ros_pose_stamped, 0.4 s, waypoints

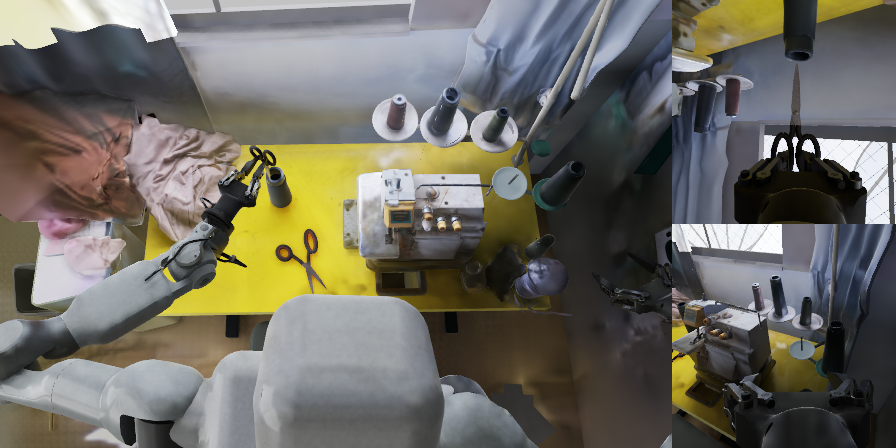R 290 -575 370, 71 39 -58, 48 -88 -1, 89. L 534 153 315, 89 -43 -18, 43 90 -2, 18. Camera 25 -30 1363, 32 1 -95, 2 -100 0
right_pose: {position: {x: 0.2899, y: -0.5753, z: 0.3695}, orientation: {x: -0.862, y: -0.216, z: -0.443, w: 0.117}}
right_gripper: {position: 0.0894}
left_pose: {position: {x: 0.5336, y: 0.1526, z: 0.3147}, orientation: {x: 0.161, y: 0.751, z: -0.149, w: 0.622}}
left_gripper: {position: 0.0184}

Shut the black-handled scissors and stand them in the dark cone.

left_pose: {position: {x: 0.5577, y: 0.1438, z: 0.3094}, orientation: {x: 0.160, y: 0.751, z: -0.149, w: 0.623}}
left_gripper: {position: 0.0000}
